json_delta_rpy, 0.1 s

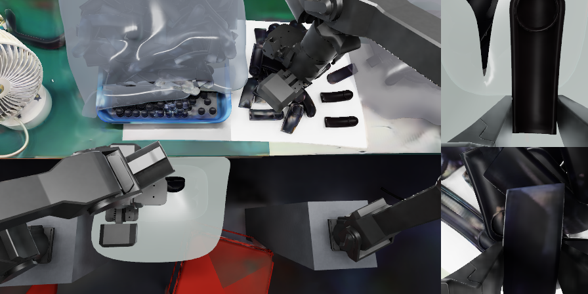R 302 -193 76, -3 -1 -100, 66 -75 -1, 25. L 91 145 -14, -1 1 -100, -100 1 1, 21. Camera 49 15 594, 23 -11 -97, -3 -99 10

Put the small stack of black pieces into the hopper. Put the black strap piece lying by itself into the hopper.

{"right": {"position": {"x": -13.0, "y": 15.6, "z": 0.2}, "rotation": {"roll": 0.0, "pitch": 0.0, "yaw": 2.8}, "grip": 0.16}, "left": {"position": {"x": 0.1, "y": -0.1, "z": -1.1}, "rotation": {"roll": -0.1, "pitch": -0.1, "yaw": -0.2}, "grip": 0.44}}
